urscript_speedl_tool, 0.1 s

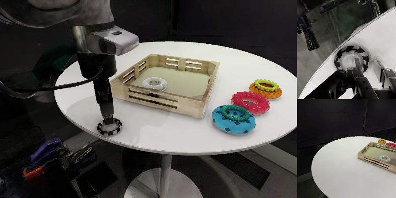R -109 268 360, 0 100 0, -31 0 95, 26. Camera 288, -1 52 85, 100 2 0

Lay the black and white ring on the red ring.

speedl(in_tool([0.004, -0.002, 0.007, 0.00, 0.00, 0.00]), a=5)
rq_move(179)
